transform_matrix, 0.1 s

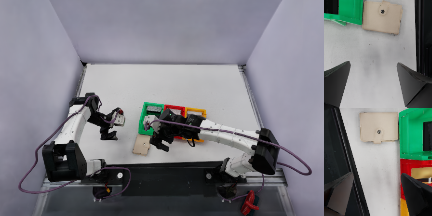R 144 21 152, 12 62 -78, 98 -21 -2, 79. L 190 228 145, -3 -68 -73, -100 5 0, 79. Camera -169 17 957, 52 -1 -86, 0 -100 1
right matrix: 0.171 0.979 0.116 0.144 0.757 -0.205 0.620 0.021 0.631 -0.018 -0.776 0.152; gripper: 0.079
left matrix: -0.038 -0.999 -0.032 0.190 -0.728 0.050 -0.684 0.228 0.684 -0.003 -0.729 0.145; gripper: 0.079

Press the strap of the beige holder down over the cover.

right matrix: 0.167 0.979 0.120 0.143 0.762 -0.206 0.613 0.015 0.625 -0.011 -0.781 0.154; gripper: 0.080
left matrix: -0.042 -0.998 -0.042 0.187 -0.746 0.060 -0.664 0.232 0.665 0.003 -0.747 0.146; gripper: 0.080
